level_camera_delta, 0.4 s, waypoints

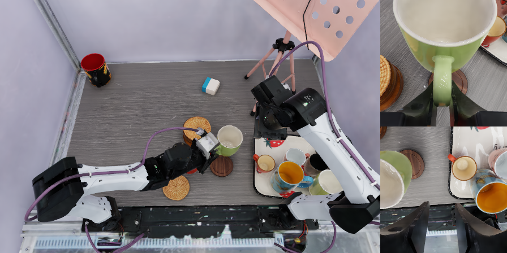R 206 696 372, 2 91 42, 99 3 -10, 33. L 64 805 362, 79 30 53, 56 -1 -83, 14. Camera 951, -2 86 50, 100 2 0

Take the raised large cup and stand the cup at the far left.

R617493462504543503501 L449478654499465502486
